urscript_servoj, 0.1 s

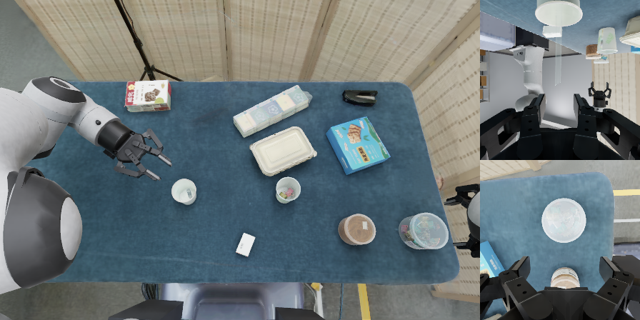R joints -11 -14 -27 -145 -8 132 13, 345 -519 210, 0 0 -100, -100 0 0, 85. L joints -12 34 32 -108 -54 62 -67, 441 179 205, -49 -85 -22, 87 -50 -1, 36. Camera 244 -36 821, 35 2 -94, 6 -100 0
servoj([-0.1990, -0.2435, -0.4669, -2.5289, -0.1465, 2.3008, 0.2321]) # right
rq_move(0) # right
servoj([-0.2083, 0.5851, 0.5506, -1.8878, -0.9475, 1.0899, -1.1612]) # left
rq_move(147) # left

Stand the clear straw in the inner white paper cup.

rq_move(1) # right
servoj([-0.2012, 0.5816, 0.5517, -1.8754, -0.9440, 1.0736, -1.1701]) # left
rq_move(146) # left
